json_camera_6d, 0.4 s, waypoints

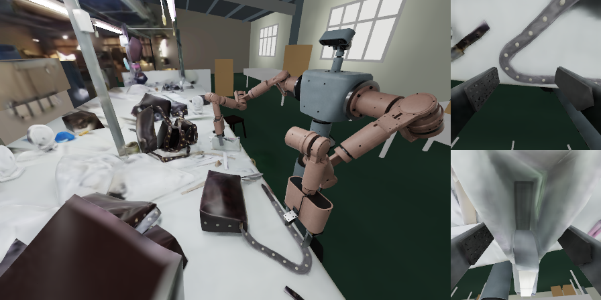R -22 -66 1348, 16 87 46, 14 -49 86, 82. L 243 282 610, -1 89 46, -30 -44 85, 82. Camera 652, -1 -88 -48
{"right": {"position": [-0.022, -0.066, 1.348], "rotation": [-0.978, 0.071, 0.197, 0.138, -0.485, 0.863], "gripper": 0.082}, "left": {"position": [0.243, 0.282, 0.610], "rotation": [-0.955, 0.131, -0.268, -0.298, -0.441, 0.847], "gripper": 0.082}}

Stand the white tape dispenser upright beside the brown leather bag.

{"right": {"position": [-0.021, -0.066, 1.348], "rotation": [-0.977, 0.066, 0.200, 0.144, -0.485, 0.863], "gripper": 0.042}, "left": {"position": [0.243, 0.282, 0.610], "rotation": [-0.955, 0.129, -0.267, -0.297, -0.441, 0.847], "gripper": 0.082}}
